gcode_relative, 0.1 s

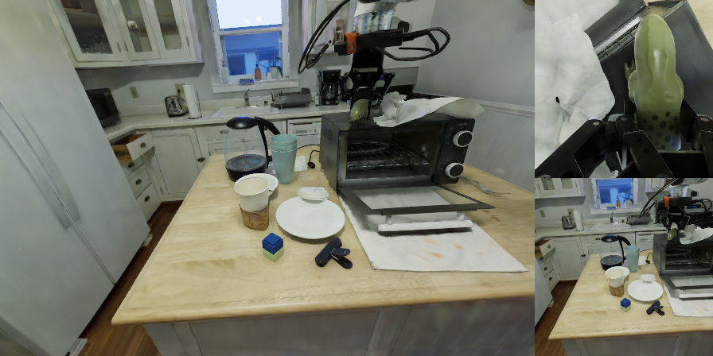R 684 -178 237, 0 0 -100, 96 26 0, 42. Camera 379 407 350, 71 -53 -46, -63 -77 -7

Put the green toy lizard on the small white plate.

G91 G1 X-0.7 Y11.3 Z8.3 A0.0 B0.0 C-1.0 S2.1
